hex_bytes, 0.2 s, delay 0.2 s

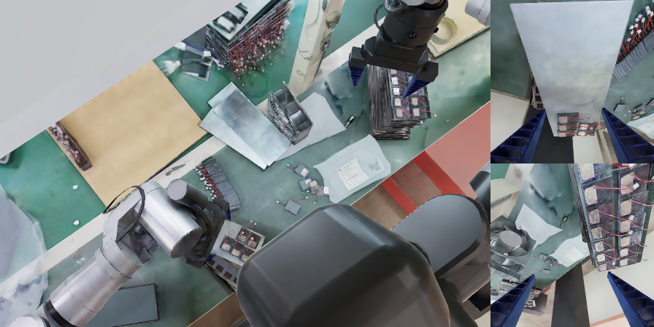R 281 907 355, -5 97 -25, 98 0 -21, 102. L -56 1019 58, 24 97 -3, 40 -7 91, 79. Camera 1119, 0 98 21, 100 0 0

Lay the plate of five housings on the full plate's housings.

70077284282C80A8A900580E8727AB7CE7FC6D745C
